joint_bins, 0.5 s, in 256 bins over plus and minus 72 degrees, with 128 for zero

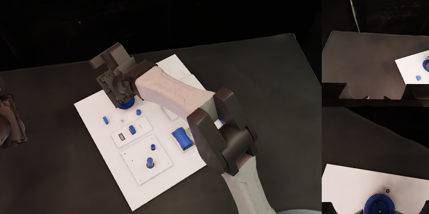R joints 28 127 101 -27 0 0, 474 -1 42, 53 27 -80, 46 -89 1, 49. L joints -1 72 72 -41 -1 0, 339 246 220, 75 1 -66, 0 -100 -1, 27. Camera -4 -3 809, 47 -12 -87, -25 -97 0

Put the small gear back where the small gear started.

128 128 128 128 128 128 170 128 128 128 128 128 128 90
